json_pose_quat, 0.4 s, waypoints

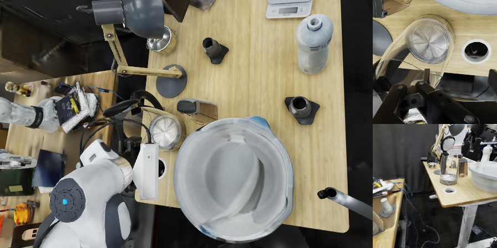R 528 -30 251, 35 8 -93, -80 55 -25, 78. Camera 295 -407 869, 36 30 -88, -39 -82 -43
{"arm": {"position": [0.528, -0.030, 0.251], "rotation": [0.175, -0.473, 0.862, -0.048], "gripper": 0.078}}

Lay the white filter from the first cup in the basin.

{"arm": {"position": [0.542, 0.134, 0.212], "rotation": [0.263, -0.505, 0.820, 0.056], "gripper": 0.079}}
